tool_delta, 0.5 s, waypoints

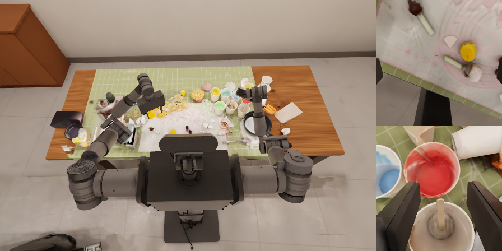R 386 1085 789, 29 82 49, 86 0 -52, 31. L -222 1032 640, 2 100 -5, 88 0 48, 79. Camera 1255, -1 88 47, 100 2 0

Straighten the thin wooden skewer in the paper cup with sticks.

R515439513502467494501 L500500500500500500501
